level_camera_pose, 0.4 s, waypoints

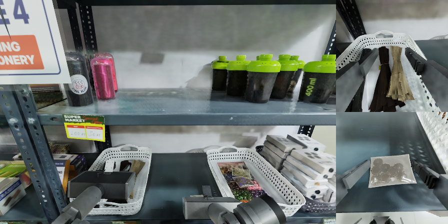R 126 501 414, 1 66 75, 100 0 -1, 73. L -182 383 453, 3 36 93, 100 0 -3, 47. Base. Camera 516, 0 33 94, 100 1 0
R532625354501566575600500499073 L455596363503536593600500497047 B500500500

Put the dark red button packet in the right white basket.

R532614349503565576600499497032 L455596363503536593600500496048
